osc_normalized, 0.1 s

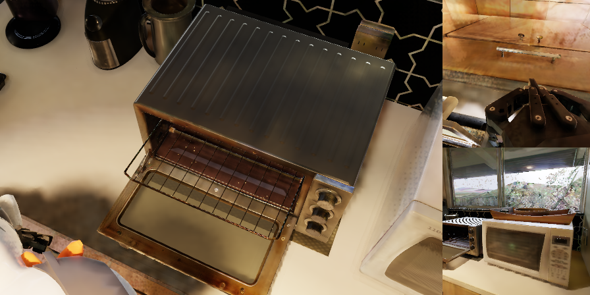R 497 -245 239, -12 -40 -91, 97 13 -18, 0. Camera 0 -143 1145, 28 -46 -84, -85 -52 0

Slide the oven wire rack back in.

[-0.089, -0.030, 0.106, -0.021, -0.015, 0.000, 1.00]
